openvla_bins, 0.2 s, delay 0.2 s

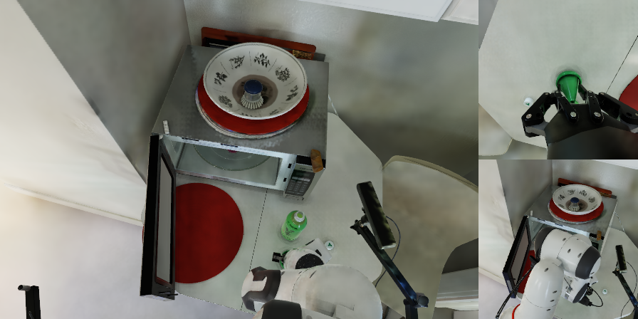R 176 340 943, 5 28 96, -97 -20 11, 44. Camera 1028, 0 -49 -87

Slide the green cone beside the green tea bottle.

129 128 129 128 128 128 15
